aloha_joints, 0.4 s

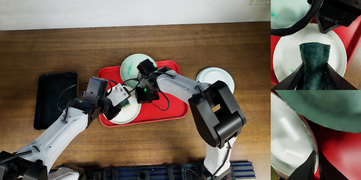R joints 30 119 74 -39 -20 23, 311 -1 19, -8 36 -93, 16 -92 -37, 7. L joints -20 84 42 -22 18 32, 281 90 81, 28 -43 -86, -82 -57 2, 33. Camera 66 24 790, 36 -1 -93, -4 -100 -1
[-0.349, 1.461, 0.738, -0.387, 0.309, 0.552, 0.36, 0.526, 2.074, 1.299, -0.684, -0.355, 0.403, 0.07]

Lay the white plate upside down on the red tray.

[-0.349, 1.461, 0.738, -0.386, 0.309, 0.552, 0.24, 0.526, 2.074, 1.303, -0.684, -0.371, 0.404, 0.00]
